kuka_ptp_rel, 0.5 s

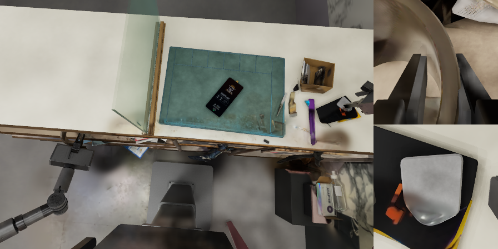R joints 156 -41 -105 -59 50 118 -57, 528 -630 312, 13 12 -98, 72 -70 1, 60. L joints -47 -47 128 -115 77 53 -82, 335 482 94, 86 11 -49, -11 -90 -41, 12. Camera 250 -24 997, 20 1 -98, 8 -100 0

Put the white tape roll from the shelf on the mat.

R: GRIP(59.2)
L: PTP_REL {A1 4.18, A2 -12.06, A3 17.03, A4 1.22, A5 23.52, A6 14.69, A7 23.83}
L: GRIP(0.0)
